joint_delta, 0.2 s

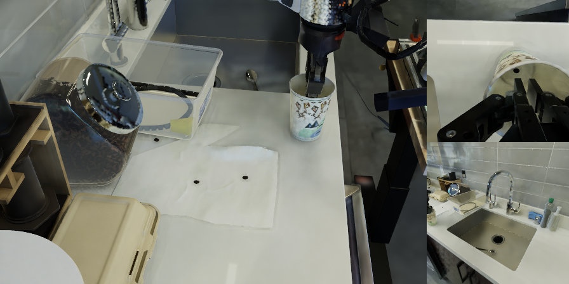R joints 13 8 31 -128 -7 135 50, 395 370 254, 0 0 -100, 4 100 0, 12. Camera 492 1124 767, 9 -76 -64, -99 -11 -1

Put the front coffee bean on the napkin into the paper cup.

R500503500505500496499500
